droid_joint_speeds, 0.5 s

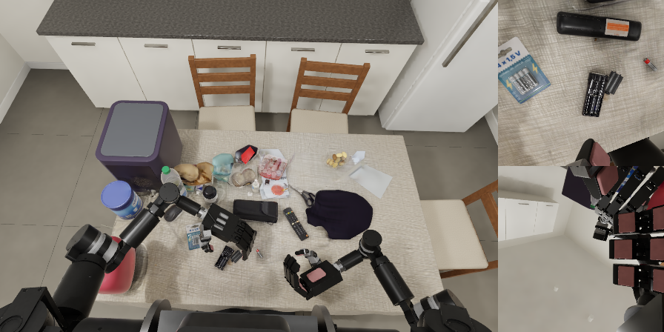R joints 123 -62 -134 -62 -52 -99 -52, 299 -191 206, 39 83 -41, -47 56 68, 44, tips -25 92 159, -30 137 165, -37 157 139, -34 178 115. L joints 31 83 143 54 64 80 68, 336 114 153, -94 -7 -34, -29 70 65, 110, tips -30 -93 163, 37 -210 207, 33 -236 182, 33 -254 150. Camera 79 -17 1371, 47 1 -88, 3 -100 0

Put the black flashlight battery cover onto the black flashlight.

[0.00, 0.00, 0.00, 0.00, 0.00, 0.00, 0.00, 0.63, 0.000, 0.000, 0.000, 0.000, 0.000, 0.000, 0.000, 0.000, 0.000, 0.000, 0.000, 0.000, -0.01, 0.00, 0.09, 0.16, 0.13, 0.00, 0.05, 0.10, 0.000, 0.000, 0.000, 0.000, 0.000, 0.000, 0.000, 0.000, 0.000, 0.000, 0.000, 0.000]
